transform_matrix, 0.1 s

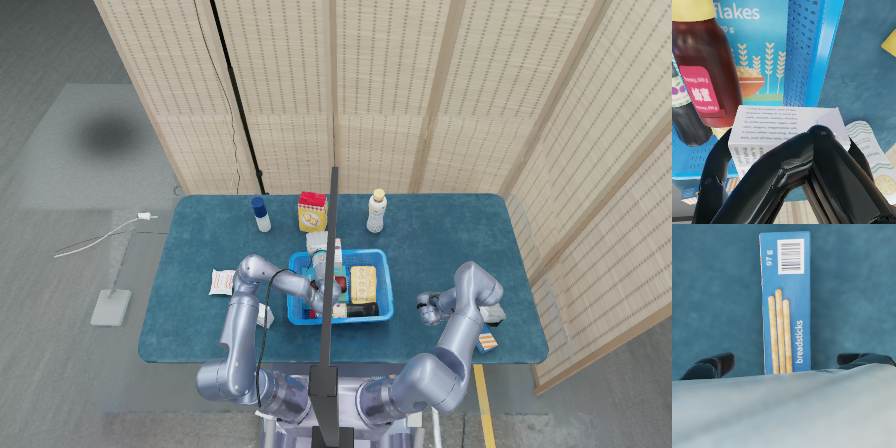R 307 -467 77, 24 9 -97, 33 -94 0, 86, tips -17 77 134, -25 148 142, -29 79 91, -40 82 72, -55 80 61. L 478 43 173, 14 -36 -92, 99 14 9, 84, tips 19 78 133, 33 149 139, 32 78 86, 43 81 68, 57 78 58. Camera -175 -21 1325, 56 3 -83, 3 -100 -1
right matrix: 0.912 0.333 0.238 0.307 0.322 -0.943 0.086 -0.467 0.253 -0.001 -0.968 0.077; gripper: 0.086; thumb: -0.017 0.077 0.134; index: -0.025 0.148 0.142; middle: -0.029 0.079 0.091; ring: -0.040 0.082 0.072; little: -0.055 0.080 0.061
left matrix: -0.096 0.986 0.139 0.478 0.920 0.141 -0.365 0.043 -0.379 0.093 -0.921 0.173; gripper: 0.084; thumb: 0.019 0.078 0.133; index: 0.033 0.149 0.139; middle: 0.032 0.078 0.086; ring: 0.043 0.081 0.068; little: 0.057 0.078 0.058

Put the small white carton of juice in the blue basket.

right matrix: 0.912 0.334 0.237 0.307 0.324 -0.942 0.085 -0.467 0.252 -0.001 -0.968 0.077; gripper: 0.084; thumb: -0.017 0.077 0.135; index: -0.025 0.149 0.142
left matrix: -0.092 0.989 0.120 0.475 0.917 0.131 -0.377 0.015 -0.389 0.075 -0.918 0.170; gripper: 0.039
